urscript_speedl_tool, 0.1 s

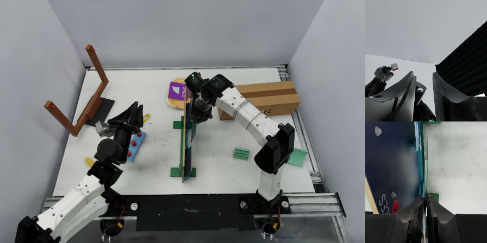R 40 762 458, -13 94 31, 98 17 -9, 3. L -175 640 439, 11 -17 98, -43 -90 -11, 23. Camera 959, -2 86 51, 100 2 0

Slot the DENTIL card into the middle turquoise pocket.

speedl(in_tool([-0.028, 0.001, 0.000, 0.02, -0.04, -0.05]), a=5) # right
rq_move(255) # right
speedl(in_tool([0.003, -0.019, 0.003, 0.06, 0.01, 0.01]), a=5) # left
rq_move(187) # left
